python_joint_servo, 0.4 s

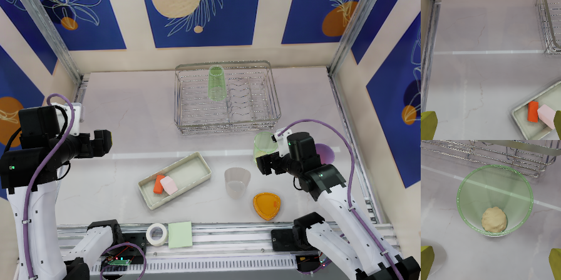R joints 19 45 37 -38 0 1, 239 -223 162, 66 23 -72, 33 -94 -1, 92. L joints 5 56 86 -78 4 6, 215 313 339, 67 -1 -74, -1 -100 1, 92. Camera -169 -18 968, 50 0 -86, -2 -100 -2
right.servo_j([0.338, 0.778, 0.653, -0.668, -0.001, 0.018])
right.gripper.move(0.092)
left.servo_j([0.095, 0.975, 1.507, -1.363, 0.076, 0.097])
left.gripper.move(0.092)

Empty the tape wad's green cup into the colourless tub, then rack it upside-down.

right.servo_j([0.331, 0.968, 0.579, -0.332, 0.002, 0.009])
right.gripper.move(0.093)
left.gripper.move(0.093)
